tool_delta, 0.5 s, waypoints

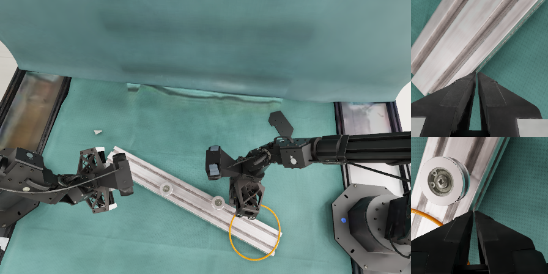R 73 687 123, -32 89 -34, 4 37 93, 0. L -237 686 196, 22 89 40, 23 36 -91, 0. Camera 719, 0 91 41, 100 0 0

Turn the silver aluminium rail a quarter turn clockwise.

R502451527497501483500 L545437542499499476500
